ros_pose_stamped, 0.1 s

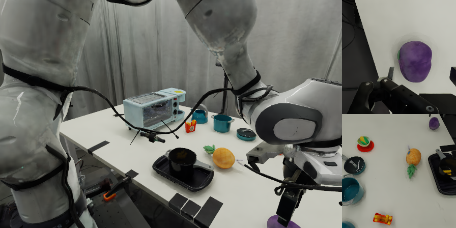R 466 -322 90, 1 0 -100, 100 4 1, 88. Camera 29 -383 494, 58 73 -36, 78 -62 -1
pose: {position: {x: 0.4660, y: -0.3217, z: 0.0903}, orientation: {x: 0.693, y: 0.721, z: 0.002, w: 0.002}}
gripper: {position: 0.0877}

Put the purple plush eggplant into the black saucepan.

pose: {position: {x: 0.4658, y: -0.3246, z: 0.0695}, orientation: {x: 0.687, y: 0.726, z: 0.001, w: 0.001}}
gripper: {position: 0.0882}
